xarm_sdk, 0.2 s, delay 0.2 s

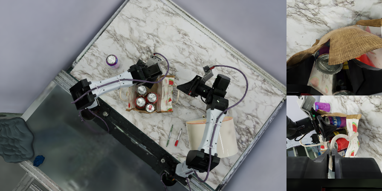R 364 -20 209, -3 86 -50, 29 -47 -83, 8. L 295 161 99, 32 4 -95, 10 -99 -1, 80. Camera 155 47 1204, 6 5 -100, 62 -78 0
right.set_servo_cartesian([364.4, -20.0, 208.8, -121.1, -13.6, 10.0])
right.set_gripper_position(78)
left.set_servo_cartesian([295.2, 161.1, 98.9, -179.3, -19.0, 5.7])
left.set_gripper_position(748)

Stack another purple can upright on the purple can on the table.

right.set_servo_cartesian([364.6, -20.0, 209.0, -121.1, -13.6, 9.9])
right.set_gripper_position(0)
left.set_servo_cartesian([295.2, 163.2, 102.5, -179.6, -19.0, 4.9])
left.set_gripper_position(466)
